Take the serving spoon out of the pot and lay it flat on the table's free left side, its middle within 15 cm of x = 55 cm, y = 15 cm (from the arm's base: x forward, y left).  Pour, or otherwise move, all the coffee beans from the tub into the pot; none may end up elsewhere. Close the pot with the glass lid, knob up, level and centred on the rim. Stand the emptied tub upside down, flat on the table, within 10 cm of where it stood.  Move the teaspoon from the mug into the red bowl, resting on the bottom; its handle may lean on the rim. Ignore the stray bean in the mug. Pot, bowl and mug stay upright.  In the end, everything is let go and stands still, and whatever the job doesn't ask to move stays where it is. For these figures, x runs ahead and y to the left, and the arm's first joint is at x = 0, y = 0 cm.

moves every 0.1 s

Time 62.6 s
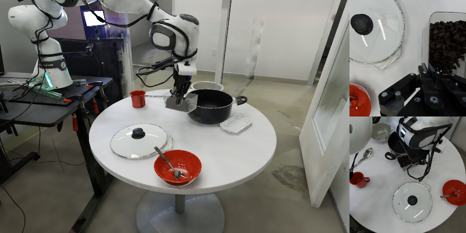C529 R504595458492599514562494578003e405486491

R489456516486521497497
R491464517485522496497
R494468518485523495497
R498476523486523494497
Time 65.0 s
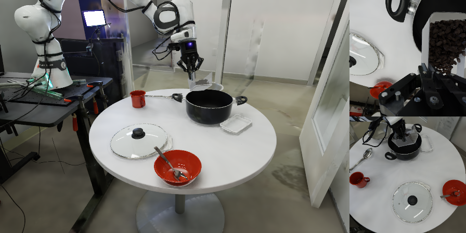C529 R520579484514595472597492522003e405468521

R495499498
R496499499
R496499501
R497498501
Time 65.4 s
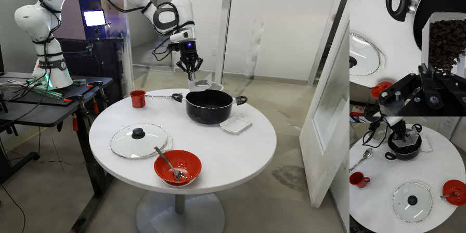C529 R519580483514595471598492521003e405468521

R498498501
R499498500
hold
hold
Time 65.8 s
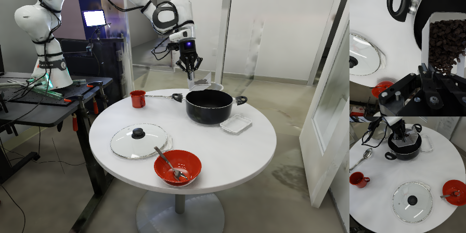C529 R519579483514595471598492520003e404467522

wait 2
R506502500494499499497
R512502500488499498497
R519504502481500497497
R525508504477500496497
